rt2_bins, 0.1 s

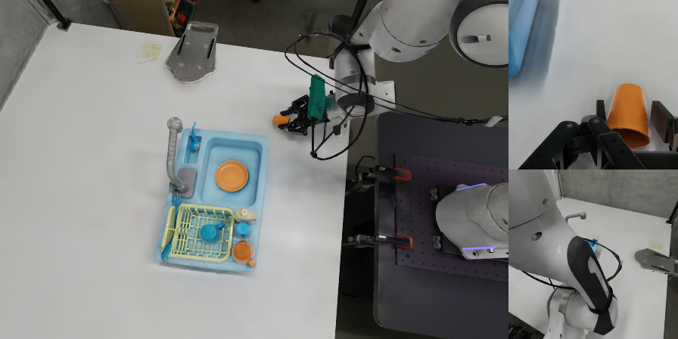R 485 -278 28, 80 0 -61, 0 -100 -1, 49. Camera 513 174 829, 5 -31 -95, -99 -15 0

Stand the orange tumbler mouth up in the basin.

0 128 128 128 128 128 128 113
